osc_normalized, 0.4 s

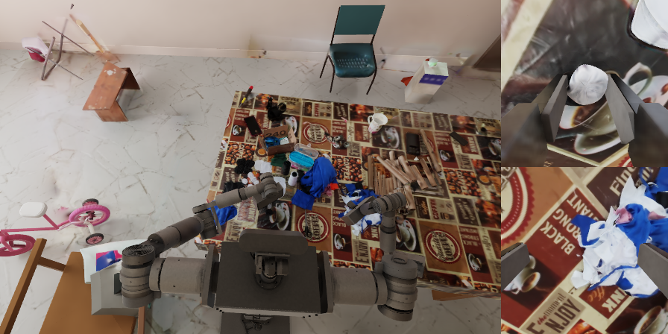R 373 -418 130, 28 0 -96, 62 -76 18, 80. L 426 -27 37, -2 -10 -99, 55 -83 7, 27. Camera -121 45 1331, 52 3 -86, 6 -100 0

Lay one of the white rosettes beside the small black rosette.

[0.000, 0.000, 0.000, 0.000, 0.000, 0.000, -1.00, -0.212, -0.193, 0.003, -0.052, 0.036, 0.115, 0.61]
